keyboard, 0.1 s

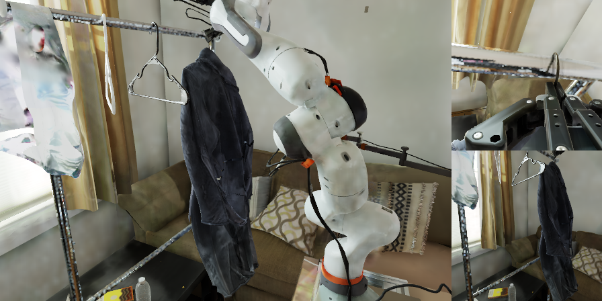R -64 -91 1201, -53 36 77, 71 -32 63, 5. Camera 1078, 0 28 96, 100 0 0

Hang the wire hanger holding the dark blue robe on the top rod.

> x5
